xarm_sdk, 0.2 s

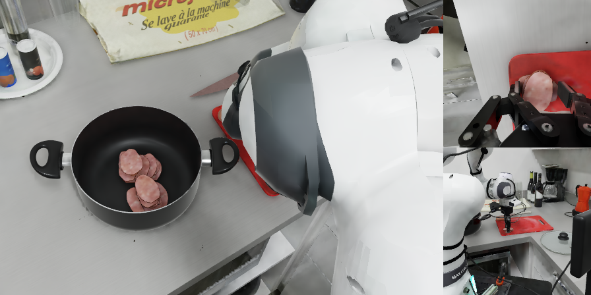R 536 -47 17, -2 -1 -100, 93 38 -2, 58. Camera 9 199 857, 57 -12 -81, -6 -99 10
arm.set_servo_cartesian([536.0, -46.6, 17.3, -178.9, 0.1, 112.1])
arm.set_gripper_position(563)

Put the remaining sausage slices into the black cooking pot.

arm.set_servo_cartesian([538.1, -47.0, 19.2, -179.0, 0.1, 111.9])
arm.set_gripper_position(177)
